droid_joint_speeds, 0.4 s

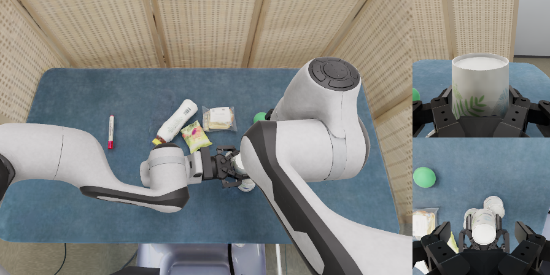R joints 7 -13 2 -138 1 126 43, 457 -176 264, 1 1 -100, -98 -19 -2, 85. L joints 42 60 -62 -132 -100 148 137, 448 -134 116, 19 -97 -12, -98 -19 0, 64. Camera 236 -17 862, 37 3 -93, 7 -100 0

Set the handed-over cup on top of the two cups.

[0.00, 0.00, 0.00, 0.00, 0.00, 0.00, 0.00, 0.00, 0.00, 0.02, 0.00, 0.01, 0.00, 0.00, 0.01, 0.25]
